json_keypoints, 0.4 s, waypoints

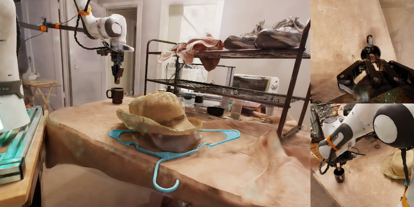R 446 290 131, 0 0 -100, -10 100 0, 20. Camera 188 -662 245, 47 85 -23, 88 -46 7
{"arm": {"points": [445.9, 290.6, 251.3, 448.1, 270.6, 131.3, 444.1, 310.0, 131.2]}}

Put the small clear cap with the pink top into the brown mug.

{"arm": {"points": [450.6, 292.4, 240.2, 451.7, 282.9, 120.2, 449.7, 302.8, 120.2]}}
